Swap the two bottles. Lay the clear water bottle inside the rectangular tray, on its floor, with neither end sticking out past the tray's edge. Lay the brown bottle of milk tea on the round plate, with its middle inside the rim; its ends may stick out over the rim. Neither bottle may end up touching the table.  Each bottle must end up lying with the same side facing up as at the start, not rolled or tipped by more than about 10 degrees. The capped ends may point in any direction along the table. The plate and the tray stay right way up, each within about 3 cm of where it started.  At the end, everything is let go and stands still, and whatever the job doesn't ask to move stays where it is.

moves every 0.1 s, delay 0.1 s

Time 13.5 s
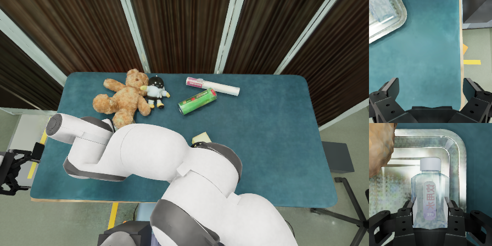C568 R419700306519598509542500409037e506591252 L359668268520598498494500400085e419544197

R499501500500501500532
R500501500500500500532
R500499500500500500524
R500489501500500500516
R500479500500500500508
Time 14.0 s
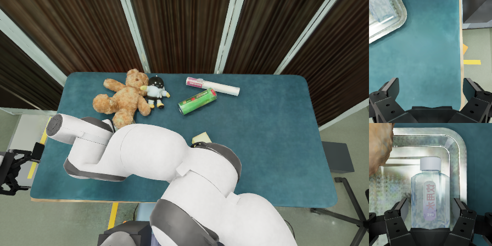C568 R419700306519598509541500409064e507590252 L359668268520598498494500400085e419544197

R504462496
R508451491
R517445483499500499517
R523447478499500500517
R526454475499500500514
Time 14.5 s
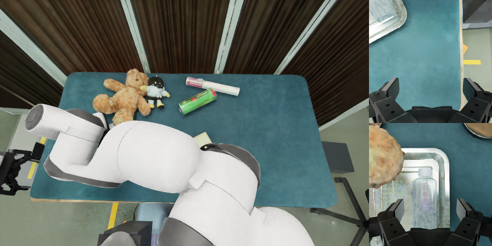C568 R422678302519598509541500409075e512577246 L359668268520598498494500400085e419544197

R526457476499500500506
R519470481
R513479486
R506494493
R503499498
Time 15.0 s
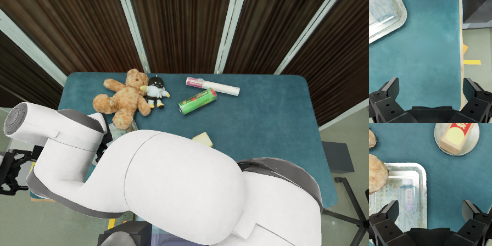C568 R431661293519598509541500409085e522562237 L359668268520598498494500400085e419544197

hold
hold
hold
hold
hold
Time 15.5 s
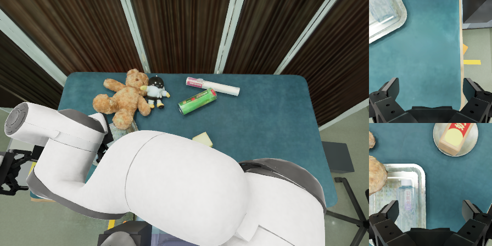C568 R432660293519598508541500409085e523561236 L359668268520598498494500400085e419544197

hold
hold
hold
hold
hold
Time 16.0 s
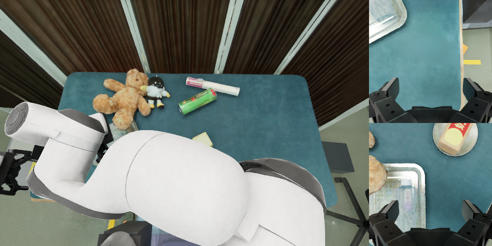C568 R432660293519598508541500409085e523561237 L359668268520598498494500400085e419544197

hold
hold
hold
hold
hold
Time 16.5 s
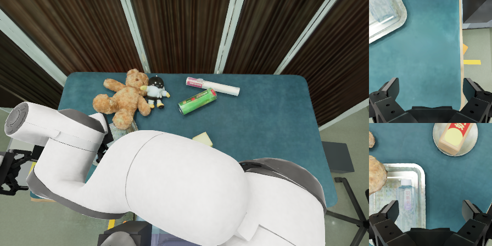C568 R432660293519598508541500409085e523561237 L359668268520598498494500400085e419544197

done
